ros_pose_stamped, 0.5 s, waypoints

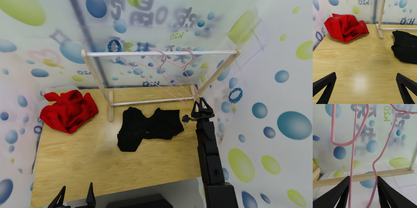R 858 -344 246, 100 -3 9, -9 -10 99, 45. L 550 221 134, 93 -2 -36, -1 -100 3, 100. Base. Camera 621 -15 794, 39 -18 -90, -12 -98 15
right_pose: {position: {x: 0.8578, y: -0.3445, z: 0.2455}, orientation: {x: 0.508, y: 0.444, z: 0.542, w: 0.501}}
right_gripper: {position: 0.0449}
left_pose: {position: {x: 0.5498, y: 0.2211, z: 0.1339}, orientation: {x: 0.825, y: 0.003, z: 0.565, w: 0.014}}
left_gripper: {position: 0.0997}
base: {forward: 0.0000, left: 0.0000, turn_left: 0.000}

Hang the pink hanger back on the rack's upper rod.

right_pose: {position: {x: 0.8580, y: -0.3445, z: 0.2429}, orientation: {x: 0.506, y: 0.450, z: 0.540, w: 0.500}}
right_gripper: {position: 0.0716}
